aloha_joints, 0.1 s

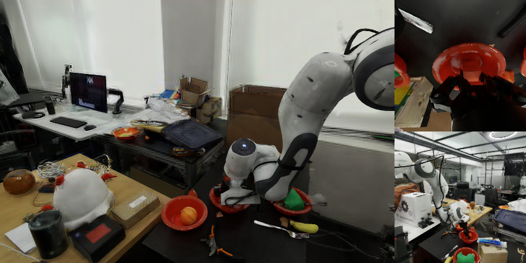R joints 17 69 -17 -90 -35 173 85, 691 30 36, 32 -25 -91, 63 78 0, 48. Camera 273 594 611, 68 -63 -37, -67 -74 1
[0.305, 1.209, -0.292, -1.570, -0.607, 3.019, 1.490, 0.54]

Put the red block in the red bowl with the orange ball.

[0.306, 1.167, -0.290, -1.606, -0.612, 3.013, 1.484, 0.09]
